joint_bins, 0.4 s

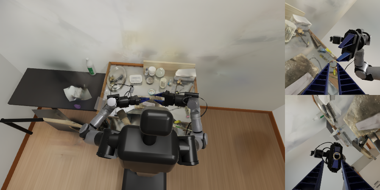R joints -27 -31 -5 -114 -93 77 -10, 385 -38 188, 29 90 -33, -58 -11 -80, 41. L joints -20 46 -17 -109 125 43 120, 381 12 171, 28 -96 0, -67 -19 71, 19. Camera -190 26 1240, 49 3 -87, 8 -100 1

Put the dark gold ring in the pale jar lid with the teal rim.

128 135 129 138 121 127 134 99 132 99 137 152 148 152 160 11
